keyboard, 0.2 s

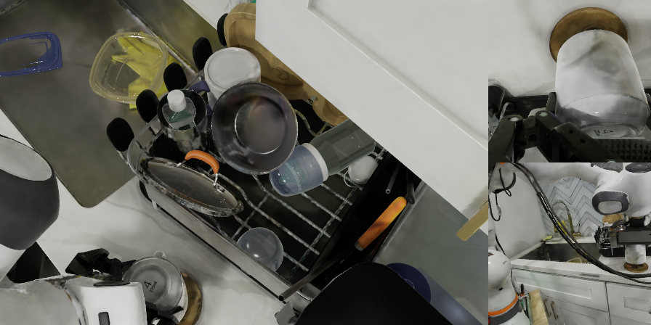R -114 683 169, 34 87 37, -72 -1 69, 81. Camera 780, 0 89 46, 100 0 0

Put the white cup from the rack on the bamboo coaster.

> d2 f13 w1 x40
